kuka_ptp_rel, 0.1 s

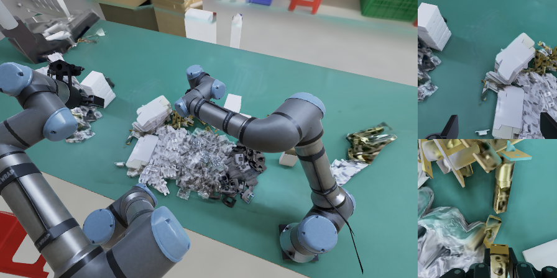R joints -44 -131 -69 -82 88 -4, 581 19 85, -11 -18 -98, 77 -63 3, 22. L joints -45 -53 -110 -86 69 42, 376 428 439, 49 -2 -87, -3 -100 1, 88. Camera -142 -27 1057, 53 3 -85, 3 -100 -2

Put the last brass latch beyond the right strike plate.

R: GRIP(0.0)
